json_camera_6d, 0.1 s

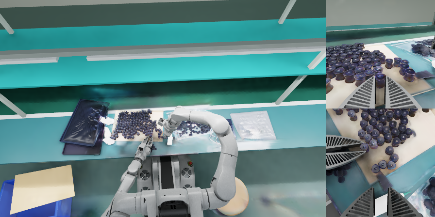R 19 210 1452, -16 43 89, 53 -72 45, 26. L -106 239 1509, 30 -57 77, 95 27 -18, 18. Camera 1421, 0 -54 -84
{"right": {"position": [0.019, 0.210, 1.452], "rotation": [-0.834, -0.541, 0.109, 0.527, -0.722, 0.448], "gripper": 0.026}, "left": {"position": [-0.106, 0.239, 1.509], "rotation": [0.107, -0.778, -0.619, 0.947, 0.270, -0.175], "gripper": 0.018}}

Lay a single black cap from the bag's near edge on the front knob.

{"right": {"position": [0.058, 0.207, 1.453], "rotation": [-0.930, -0.345, 0.122, 0.360, -0.802, 0.477], "gripper": 0.027}, "left": {"position": [-0.105, 0.239, 1.509], "rotation": [0.107, -0.778, -0.619, 0.947, 0.269, -0.176], "gripper": 0.014}}
